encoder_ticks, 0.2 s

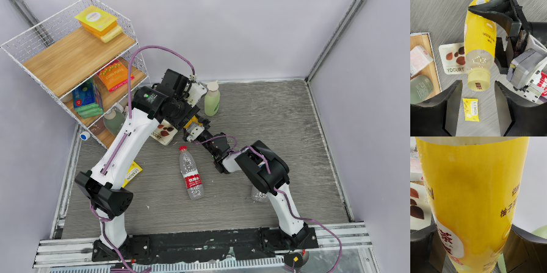R joints 36 134 64 79 -5 -29, 473 47 119, 74 66 16, 52 -70 49, 59. L joints -32 117 129 -71 -1 19, 403 74 251, 45 -25 -86, -72 -67 -18, 45. Camera -1 3 922, 44 -2 -90, -5 -100 0
2463,3575,2776,2947,1990,1714,59,1682,3381,3521,1236,2033,2261,45

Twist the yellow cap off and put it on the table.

2463,3575,2776,2947,1990,1714,20,1682,3389,3527,1233,2033,2261,44
